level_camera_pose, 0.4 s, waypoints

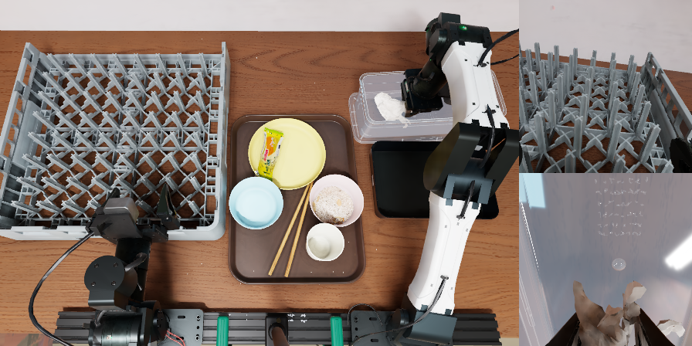R 364 754 437, 0 100 2, 6 2 -100, 30. L -224 628 183, -3 12 99, 99 -11 4, 92. Camera 793, 0 94 33, 100 0 0
R591689359500600502506502400030 L444657296497512599599489504092

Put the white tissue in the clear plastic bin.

R591688359500600503506503400006
